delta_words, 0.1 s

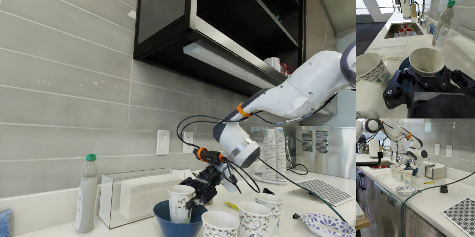R 21 226 596, -74 48 -47, -52 2 85, 80. Camera 316, 0 -7 100, 100 -6 0

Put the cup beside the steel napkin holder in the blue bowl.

R right 1 up 1 near 2 tipaway 0
